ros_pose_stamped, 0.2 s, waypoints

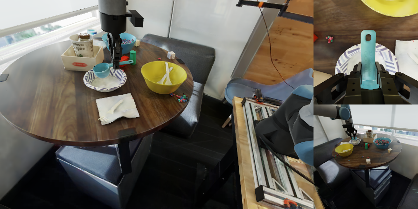R 652 78 95, 3 1 -100, -64 77 -1, 20. Camera 379 510 357, 17 -73 -67, -94 -32 11
pose: {position: {x: 0.6515, y: 0.0775, z: 0.0945}, orientation: {x: -0.342, y: 0.940, z: 0.002, w: 0.014}}
gripper: {position: 0.0201}

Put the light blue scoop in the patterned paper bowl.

pose: {position: {x: 0.6516, y: 0.0761, z: 0.0746}, orientation: {x: -0.341, y: 0.940, z: 0.003, w: 0.012}}
gripper: {position: 0.0000}
